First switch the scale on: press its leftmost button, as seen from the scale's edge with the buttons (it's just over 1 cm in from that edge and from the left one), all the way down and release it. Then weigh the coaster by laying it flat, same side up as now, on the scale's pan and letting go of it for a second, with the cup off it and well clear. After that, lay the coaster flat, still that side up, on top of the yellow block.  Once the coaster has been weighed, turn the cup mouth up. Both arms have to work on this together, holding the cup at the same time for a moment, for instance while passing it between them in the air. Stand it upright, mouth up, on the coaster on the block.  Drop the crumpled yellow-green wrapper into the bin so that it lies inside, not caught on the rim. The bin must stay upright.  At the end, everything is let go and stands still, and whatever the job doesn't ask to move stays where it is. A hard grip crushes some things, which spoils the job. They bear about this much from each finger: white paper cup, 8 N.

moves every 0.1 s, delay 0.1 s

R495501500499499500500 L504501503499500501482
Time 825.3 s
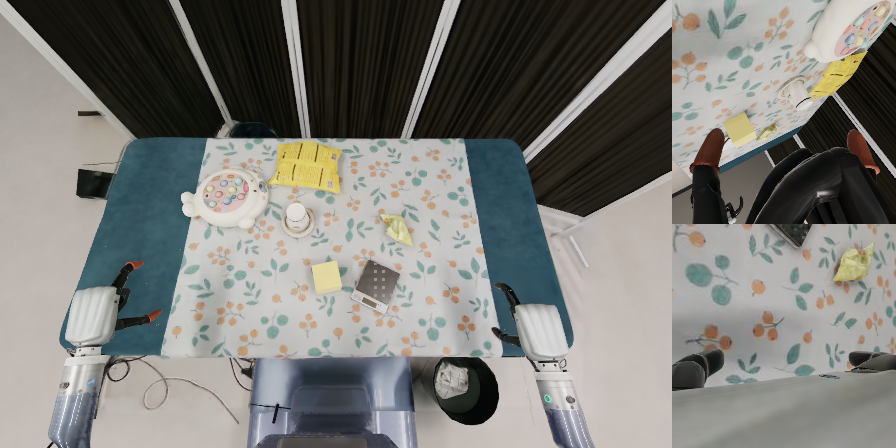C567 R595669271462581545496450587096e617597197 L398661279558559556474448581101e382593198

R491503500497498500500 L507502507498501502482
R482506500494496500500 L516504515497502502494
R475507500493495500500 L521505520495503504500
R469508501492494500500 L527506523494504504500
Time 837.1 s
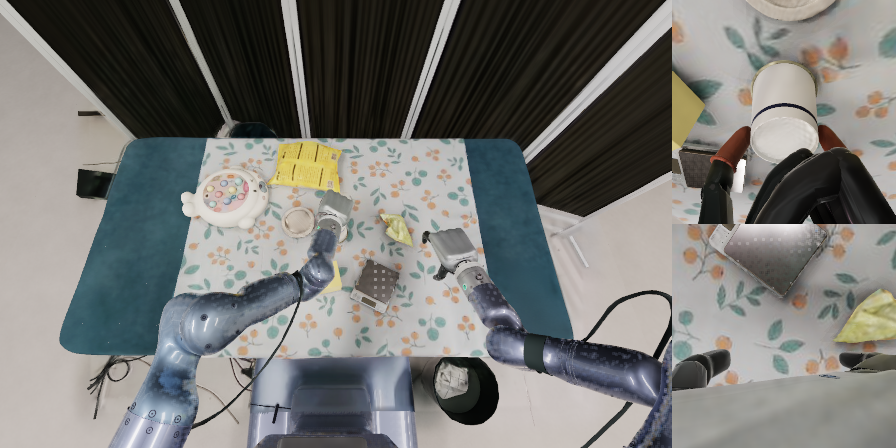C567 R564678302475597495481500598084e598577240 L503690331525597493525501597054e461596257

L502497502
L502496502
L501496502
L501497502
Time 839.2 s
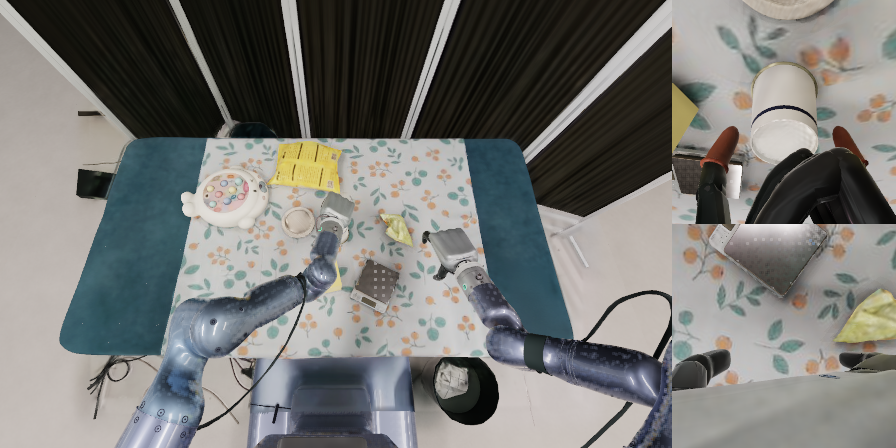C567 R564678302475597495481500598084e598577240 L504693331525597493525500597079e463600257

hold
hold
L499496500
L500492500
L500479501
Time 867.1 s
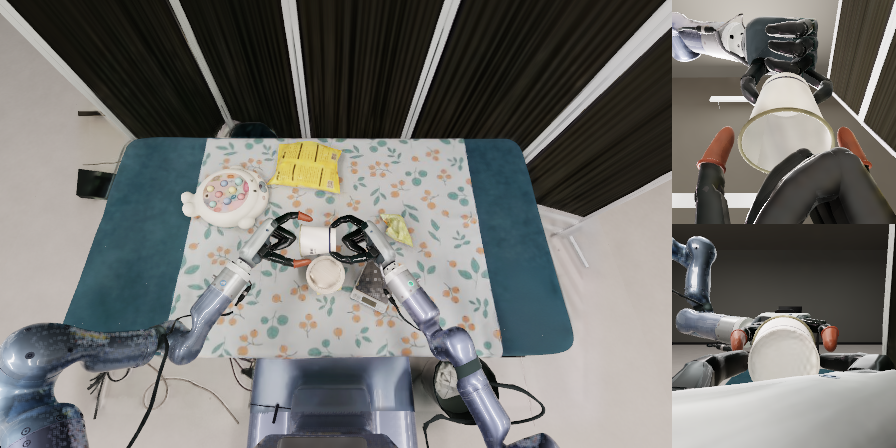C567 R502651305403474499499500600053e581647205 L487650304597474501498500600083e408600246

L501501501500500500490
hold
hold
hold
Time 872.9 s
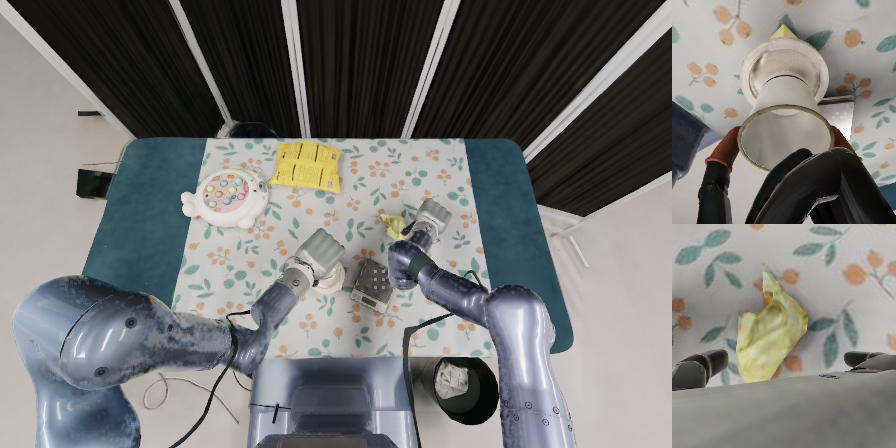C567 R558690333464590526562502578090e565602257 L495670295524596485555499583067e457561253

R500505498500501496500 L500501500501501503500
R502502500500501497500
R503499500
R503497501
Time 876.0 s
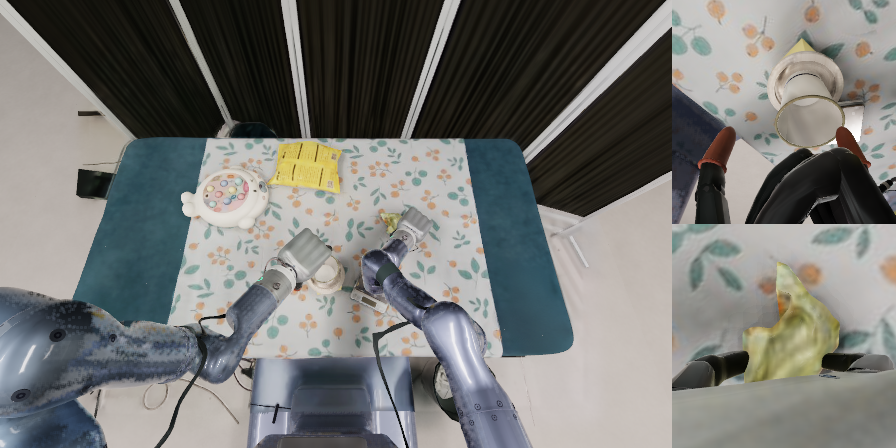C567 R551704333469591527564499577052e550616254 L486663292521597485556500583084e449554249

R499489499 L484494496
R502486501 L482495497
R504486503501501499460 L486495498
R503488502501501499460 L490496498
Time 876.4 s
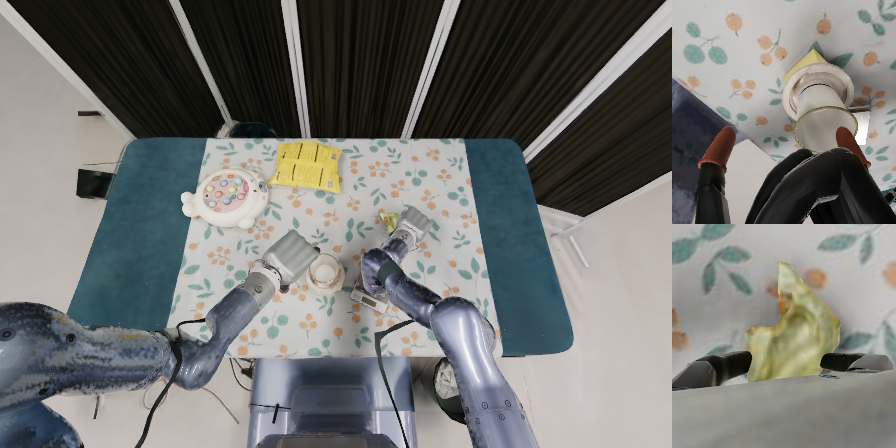C567 R550701332468591525563501578050e552613255 L480661291521597485557500583084e444552248

R501489502500500500460 L493497499
R502489503 L495498499
R503489503 L495498499
R502490502 L495498499
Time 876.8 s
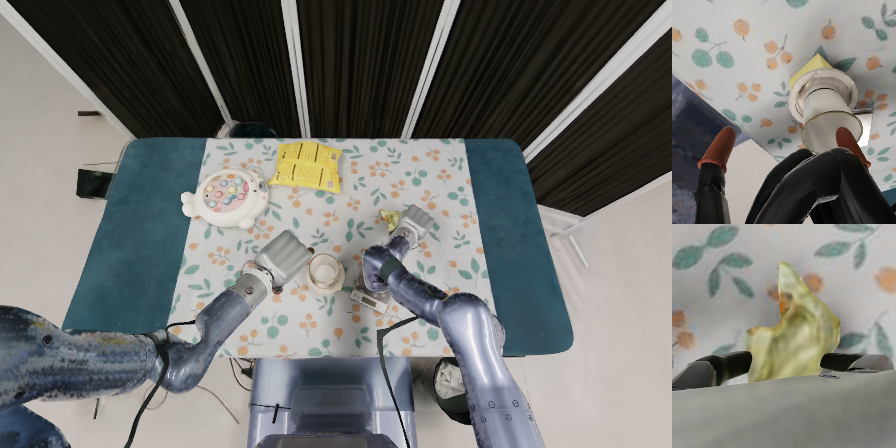C567 R550697332468591525563501578050e553610257 L477660290521597485556500583084e441551247

R502490502 L495498500
R502491503 L496499500
R502494503 L498499499
R502496502
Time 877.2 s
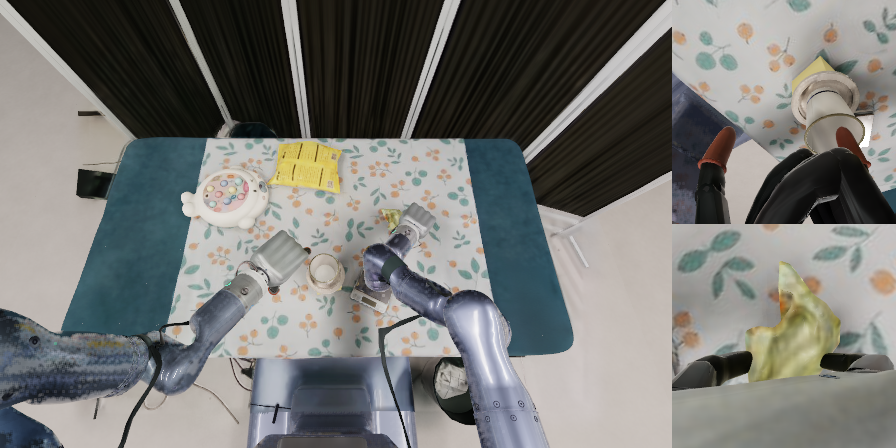C567 R550695332468591525563501578049e554608257 L476660290521597485556500583084e439551247

R502497502
R502497503
R502497503
R502497502
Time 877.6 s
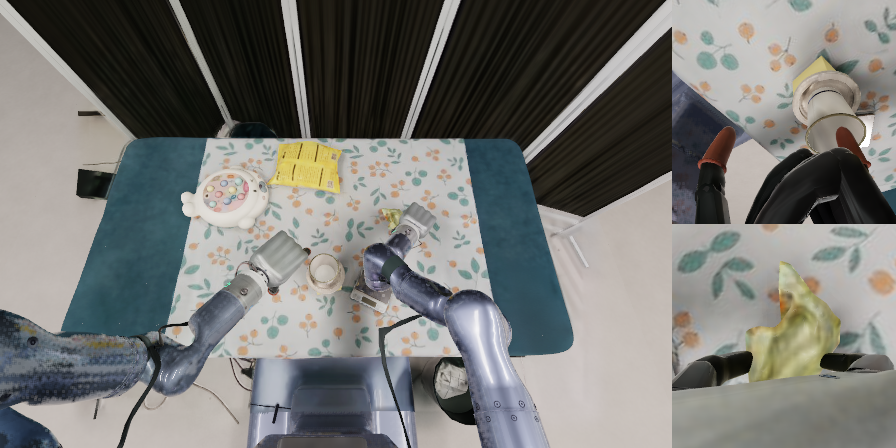C567 R550695333468591525563501577049e555608257 L475660290521597485556500583084e439551247

R501498501
R501498501
hold
hold
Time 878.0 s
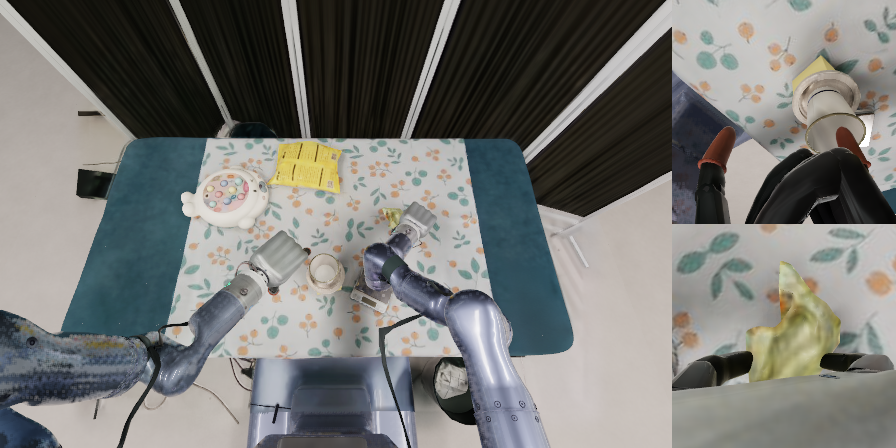C567 R551694333468591525563501577049e555607257 L476660290522597485556500583084e438551247

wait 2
R504499495 L495500503
R507499490 L491499506499498499500
R515498481499501498490 L481498512498496498500
R520498474499501497490 L475497515498496497500
R523497472499501497490 L469497518498495497500
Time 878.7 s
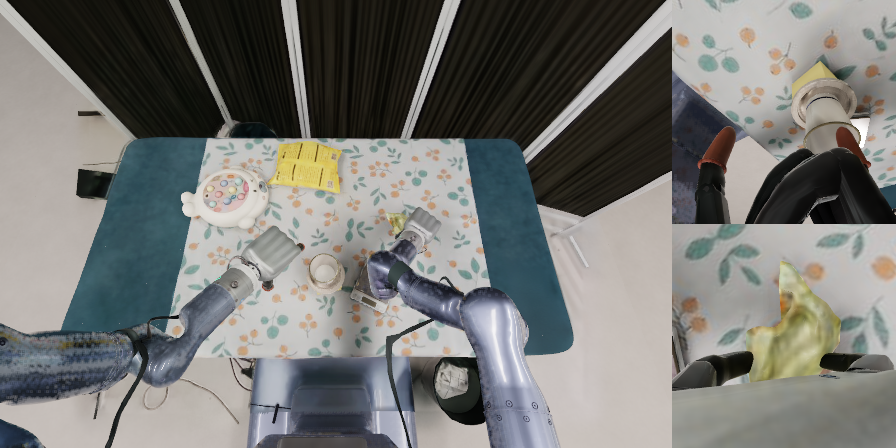C567 R554694327469591525564501577049e560605257 L471659293525595484554500584084e434550245

R524497471498501498490 L469497518498495497500
R516497482 L480498512499497498500
R516498482499501498490 L481498511499497498500
R517498475 L477498514498496496500
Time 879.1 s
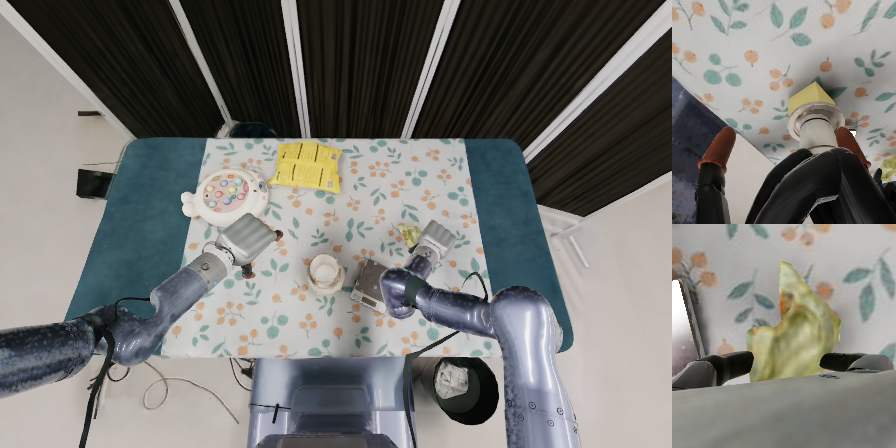C567 R561692317471593524565501576049e569602257 L460658298531594483548500588084e424550242

R515500480 L479498513499497498500
R516500481499501498490 L480498511499498499500
R518500475498501498490 L479497513498497497500
R516500481 L481498512
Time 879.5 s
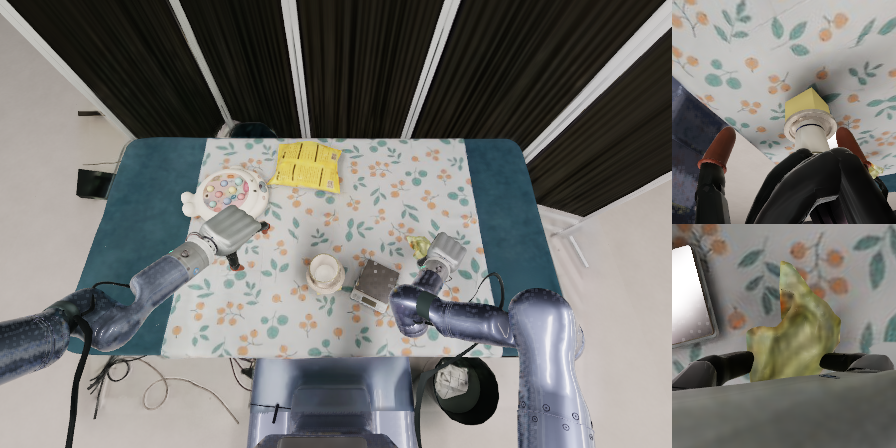C567 R567692308472593523565501576049e574601255 L452657303537591482544500590084e418551240

R515500482 L487499508500499500500
R517501475499501499490 L491499506499499499500
R516502480 L491499505
R514501482e513504493 L497499502
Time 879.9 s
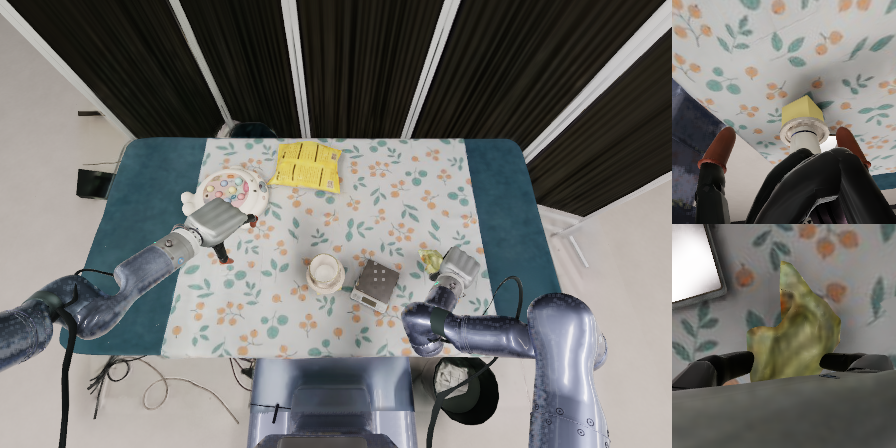C567 R574693299474594522567501575048e580600253 L447657306538591482541501591084e415552238

R518501475499500498490
R516501480
R514501481
R517501475499501499490
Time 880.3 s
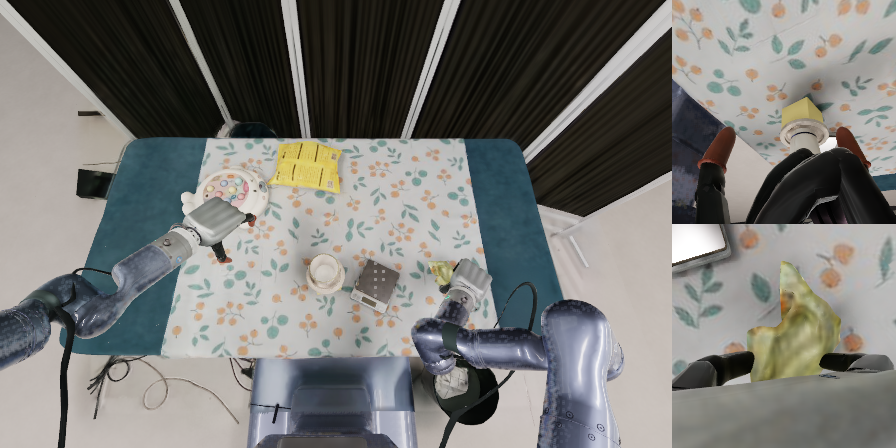C567 R579693291475595521567501574048e584601251 L446657306538591482541501591084e414552238

R516502479
R514501481
R517501475499500499490
R516501480498501498490
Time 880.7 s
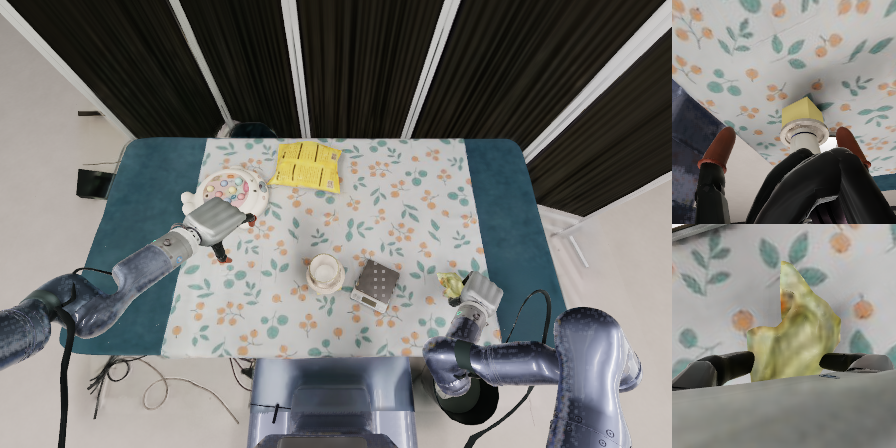C567 R585693282476595521568501574048e589601248 L446657306538591482541501591084e414552238

R515501481
R517501475499501498490
R515501479498501498490
R513501481499500499490
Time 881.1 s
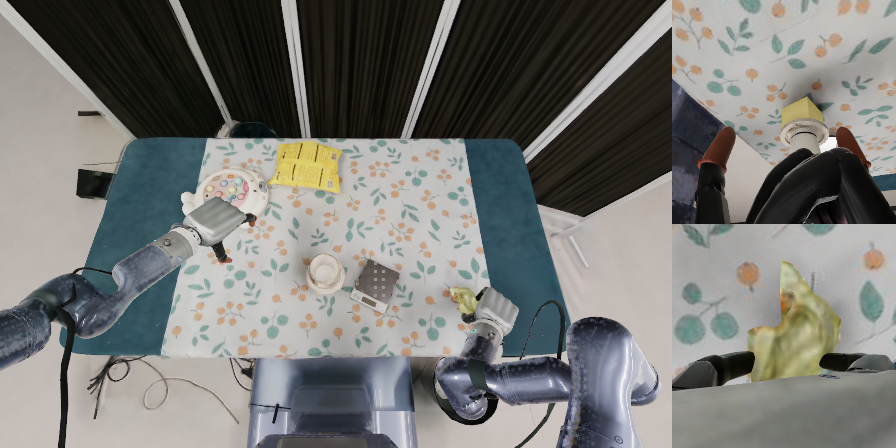C567 R592694273479596519569501572048e593602244 L446657306538591482541501591084e414552238

R518502474499500499490
R515502479
R514501481499501498490
R517501475499501498490
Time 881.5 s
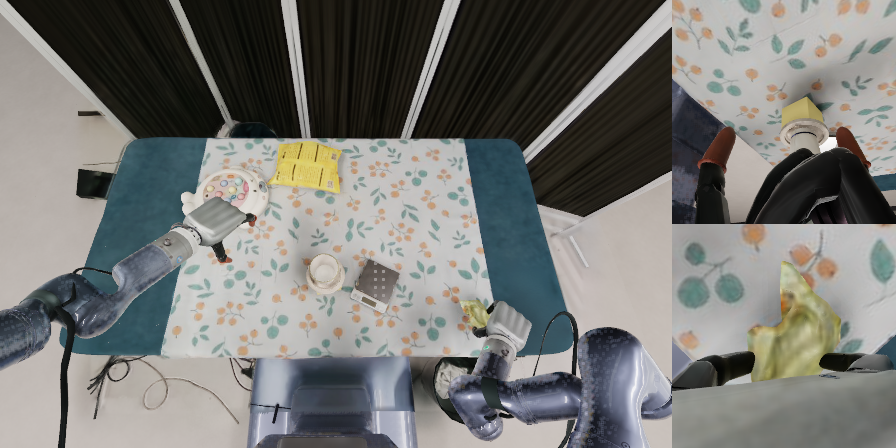C567 R598694265480596519569500572048e597603240 L446657306538591482541501591084e414552238

R514501479
R513501480498500499490e512501486
R517501475499501499490e514502482
R514501479
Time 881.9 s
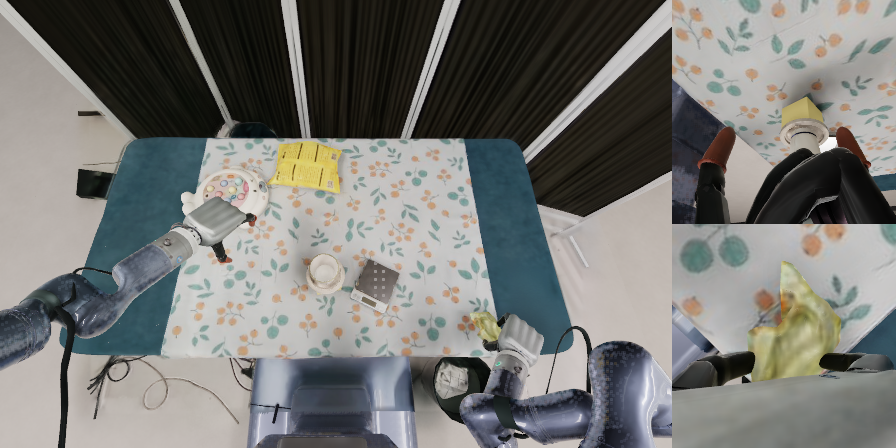C567 R604694257482597517570500571048e601604236 L446657306538591482541501591084e414552238

R513501480498500499490
R517501475499500499490
R514502478
R513501480498501499490
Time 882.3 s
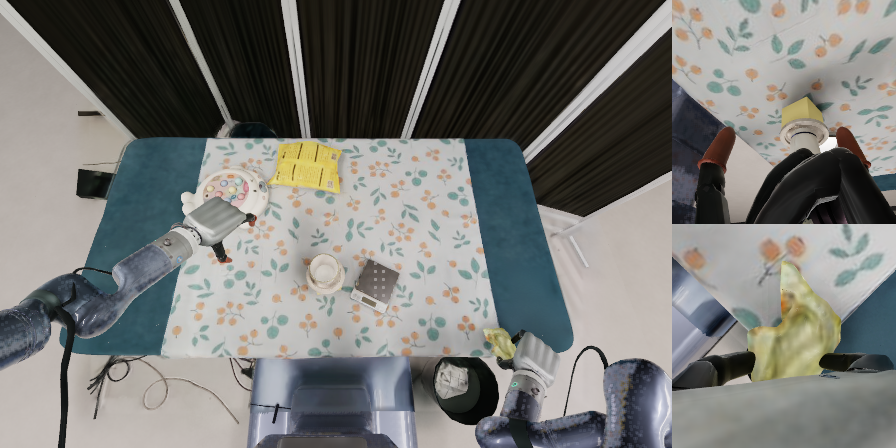C567 R610695247483597516571500570048e605604230 L446657306538591482541501591084e414552238

R517501475
R514502479
R513502479498500498490
R517502475
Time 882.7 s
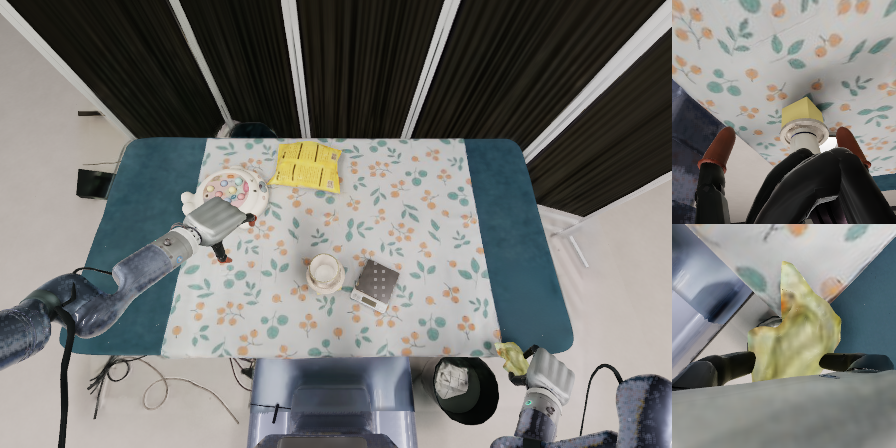C567 R616695239485598515572501570047e608604225 L446657306538591482541501591084e414552238

R514501479
R513504480498501499490
R515507477498501499490
R515516475497501498490
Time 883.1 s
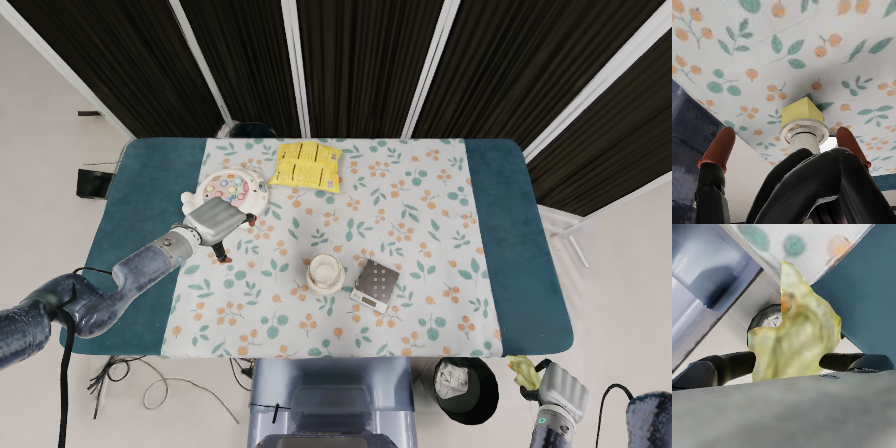C567 R622696231486598514572500569047e610605220 L446657306538591482541501591085e414552238

R511524481e501517483
R506532485498501499490e498522484
R505534487
R501523493
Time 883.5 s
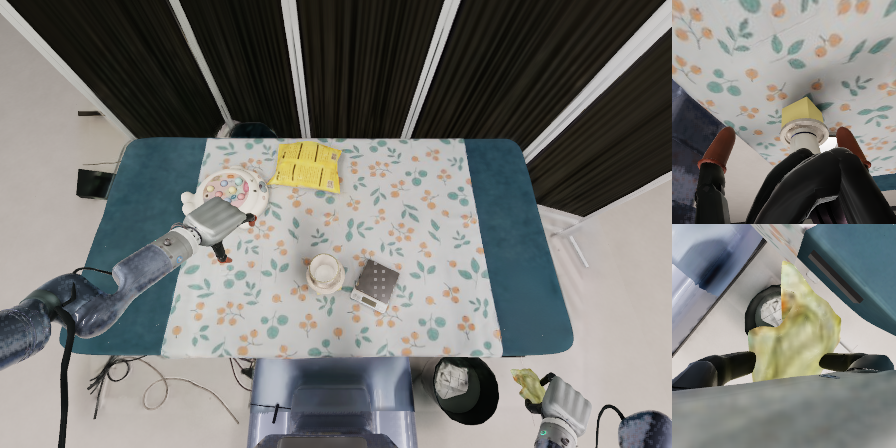C567 R627706224490599512573499568047e611612214 L446657306538591482541501591085e414552238

R502523493498501500490
R504530493498502499490
R500524492
R501523492
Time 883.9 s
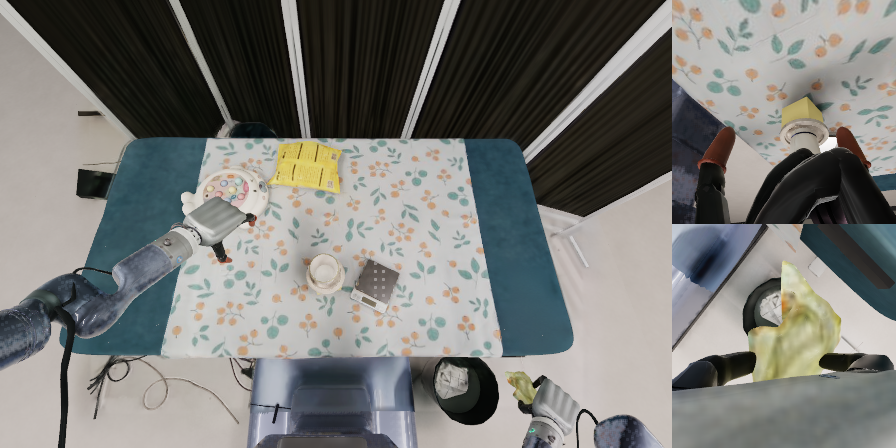C567 R629716222490599510574500567047e608620211 L446657306538591482541501591085e414552238

R505530492499501498490
R500524492
R500524493
R505527493498500499490
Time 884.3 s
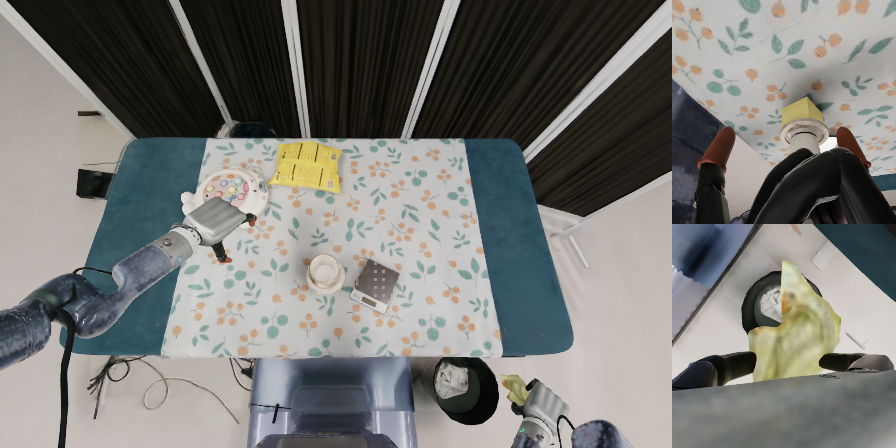C567 R630726219492599510575499566047e604627208 L446657306538591482541501591085e414552238

R500524491
R500519493
R502517494499501500490
R499517494
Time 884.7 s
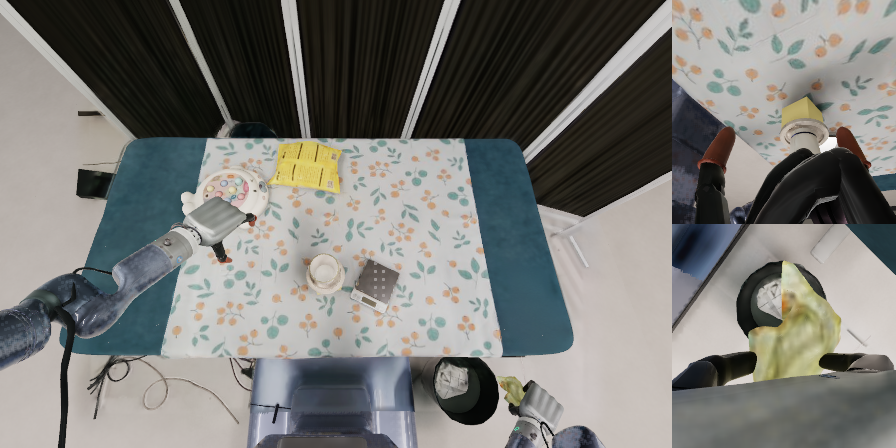C567 R632734217493599508575499566047e600632205 L446657306538591482541501591085e414552238

R500513496
R500511496499501500490
R500507497
R499507497
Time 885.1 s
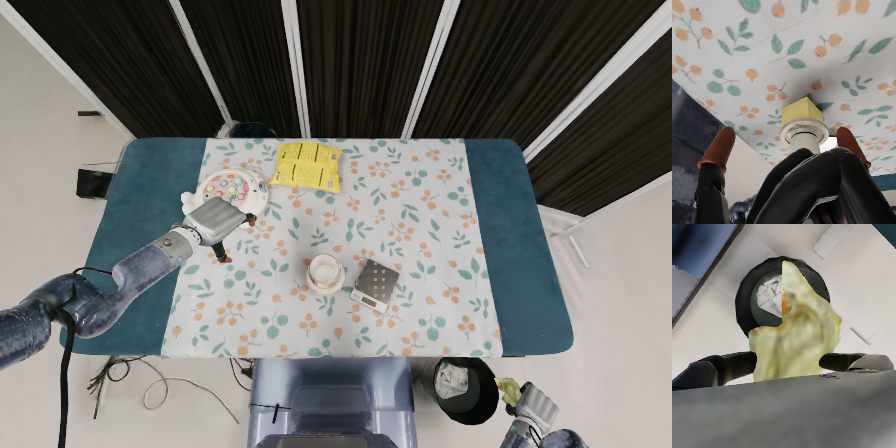C567 R633739216494600508576500566047e597636203 L446657306538591482541501591085e414552238

R500507498
R499508497
R499508497
R499506497
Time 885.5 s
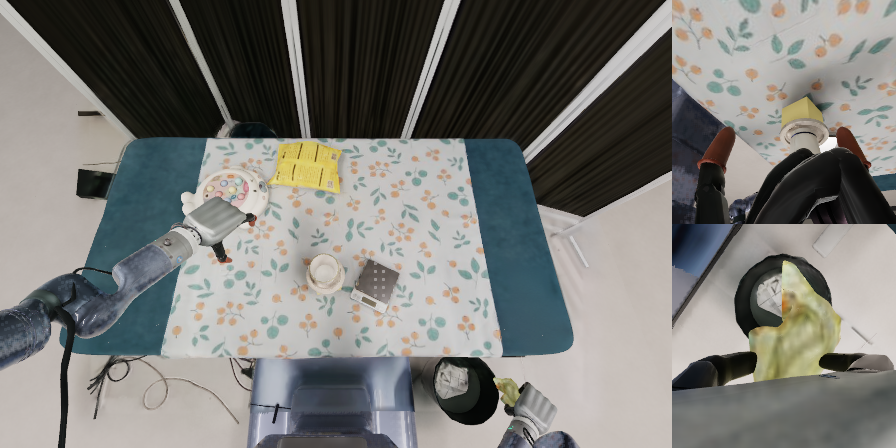C567 R633742216494600508576500565046e595638202 L446657306538591482541501591085e414552238

R498504498
R498502499
R498501499
hold
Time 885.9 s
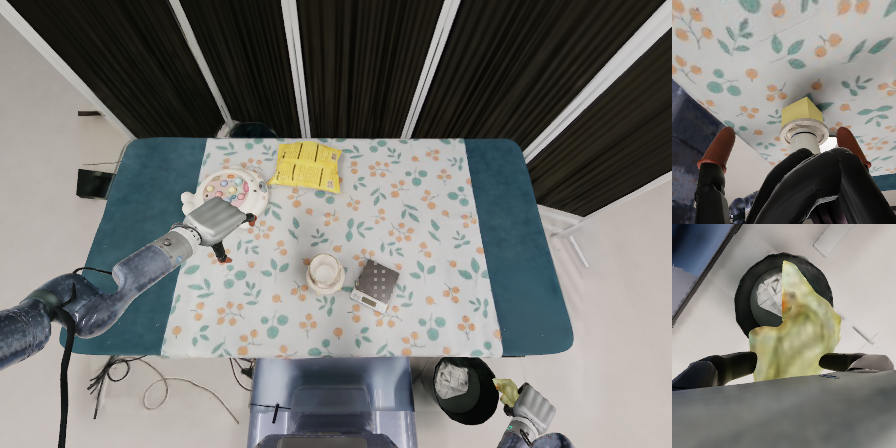C567 R633743215494600507576500565046e594638202 L446657306538591482541501591085e414552238

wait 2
R499501500499500499540
R500501500500500499540
R501500501501500500540
R501499500500500500521
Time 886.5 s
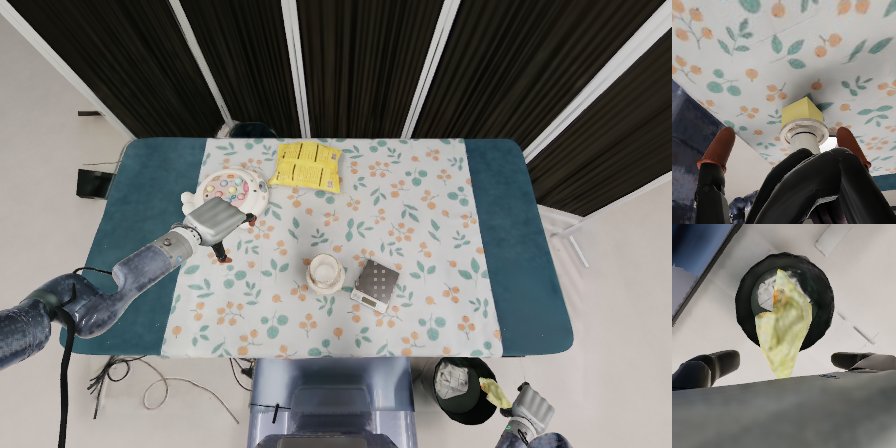C567 R633743215494600507576500565077e594639202 L446657306538591482541501591085e414552238

R501499499499500500511
hold
hold
hold
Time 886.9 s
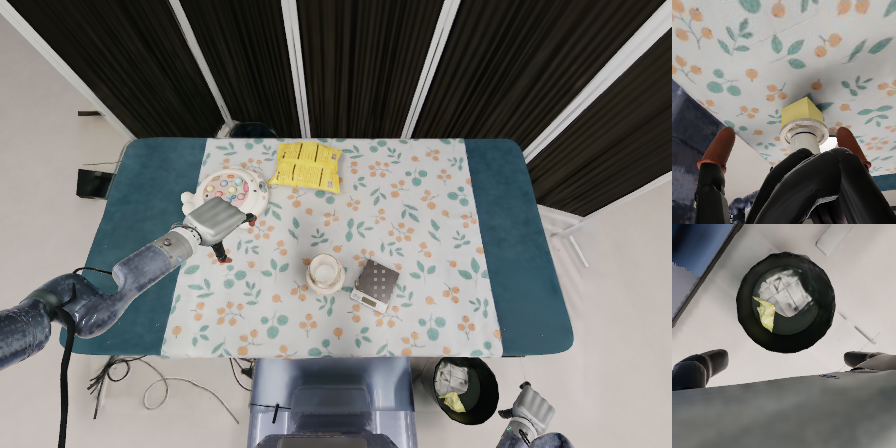C567 R633743215494600507576500565089e594638202 L446657306538591482541501591085e414552238

hold
hold
hold
R500498500
R499497500
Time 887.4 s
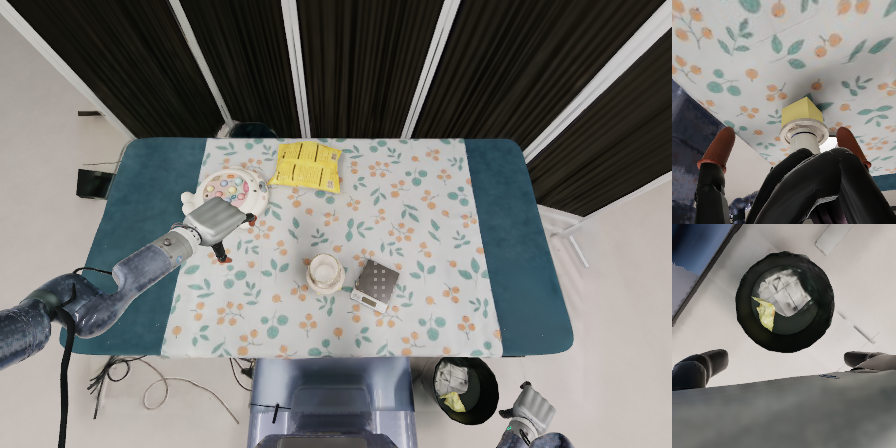C567 R633743215494600507576500565089e595638202 L446657306538591482541501591085e414552238

R500485501
R500474501
R504462502
R502457502
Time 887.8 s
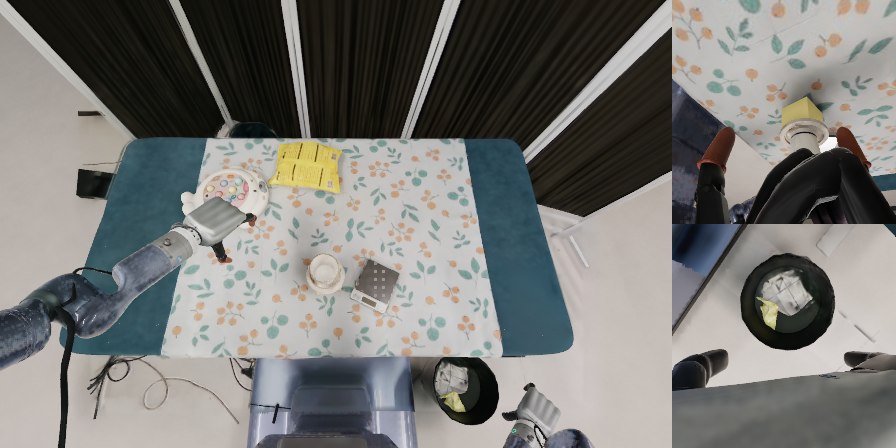C567 R632735214493600506576501565089e599633204 L446657306538591482541501591085e414552238

R503466502
R503477502
R500490501
R500497501
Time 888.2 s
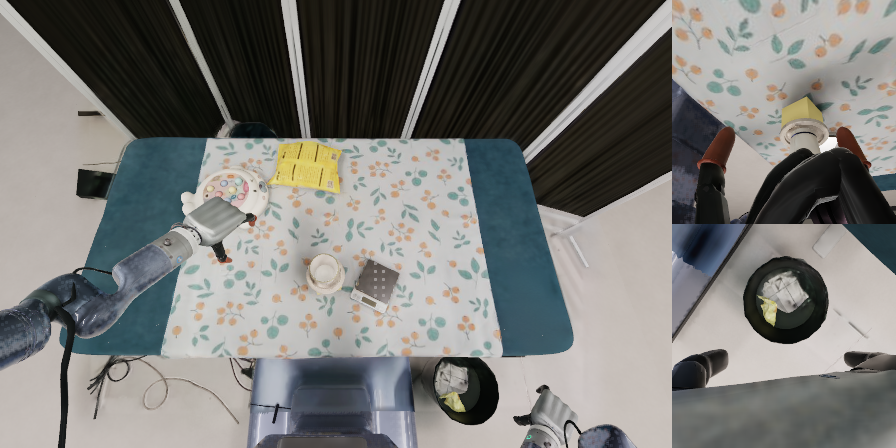C567 R633723215494600507576500565089e606625207 L446657306538591482541501591085e414552238

hold
hold
hold
hold
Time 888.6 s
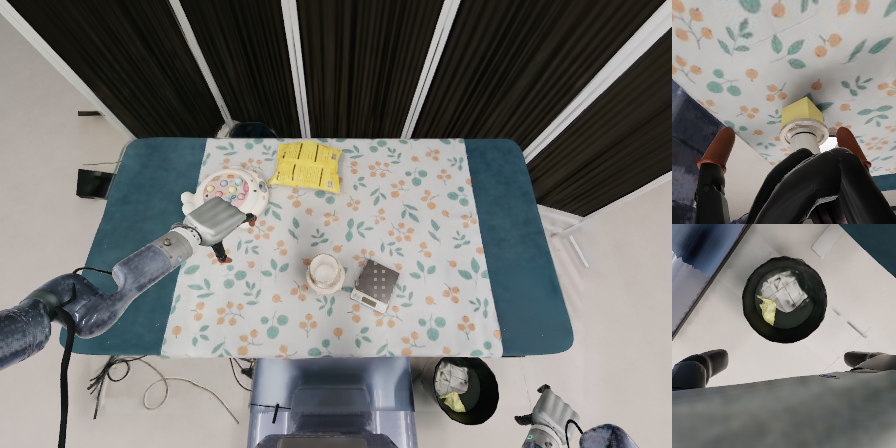C567 R633723215494600507576500565090e606624208 L446657306538591482541501591085e414552238

hold
hold
hold
hold
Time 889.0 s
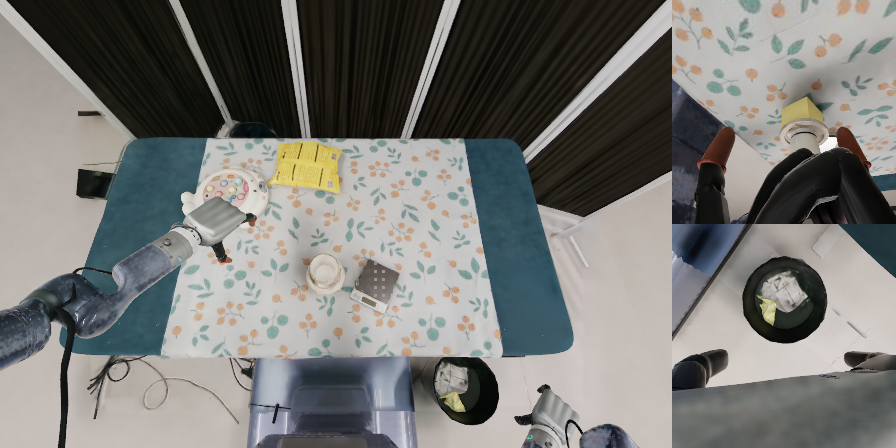C567 R633723215494600507576500565090e606624208 L446657306538591482541501591085e414552238

hold
hold
hold
hold
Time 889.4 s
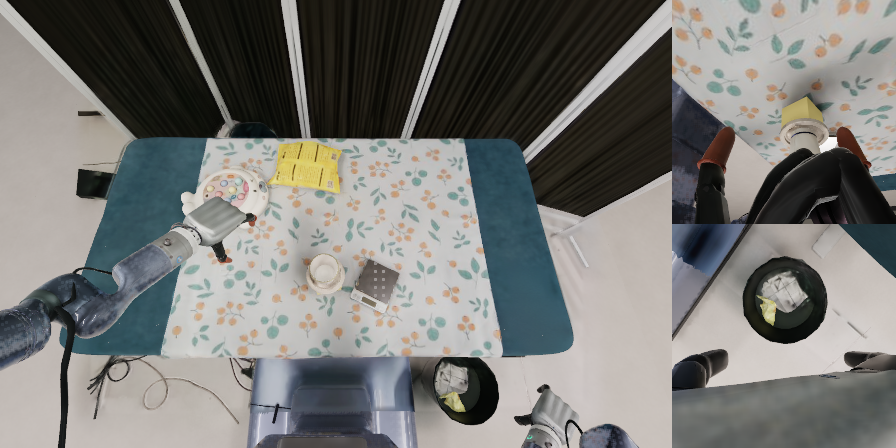C567 R633723215494600507576500565090e606624208 L446657306538591482541501591085e414552238

done
